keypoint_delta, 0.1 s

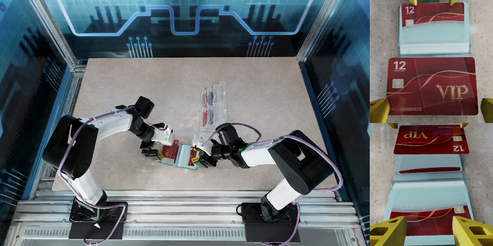R 35 898 385, -78 61 17, 22 1 98, 40. L -91 881 413, 56 82 -13, -22 0 -98, 84. Camera 933, -1 86 51, 100 1 0

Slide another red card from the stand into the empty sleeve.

R500509497497497499499495508 L502509500499499504497503490
